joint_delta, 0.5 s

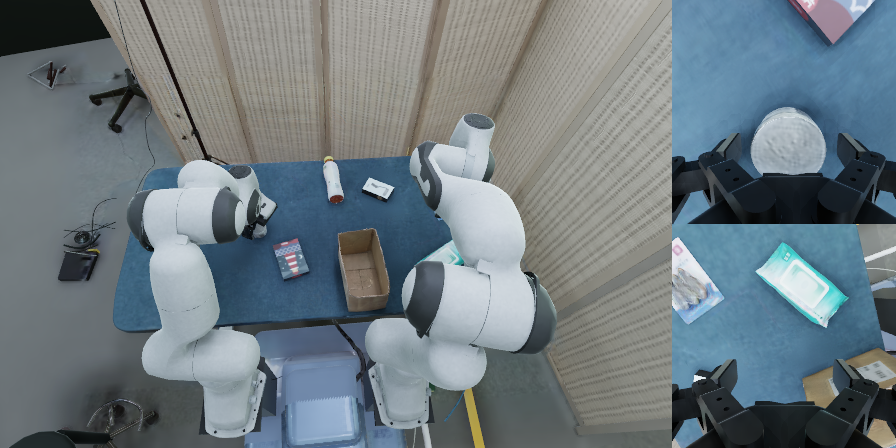R joints -9 -18 -9 -137 -3 119 47, 424 -390 304, 0 1 -100, -95 31 0, 85. L joints -5 25 1 -131 -1 155 70, 527 214 27, 0 0 -100, -88 48 0, 85. Camera -197 -32 1198, 53 -4 -85, -4 -100 1

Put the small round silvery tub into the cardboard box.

L501505499503500502503438
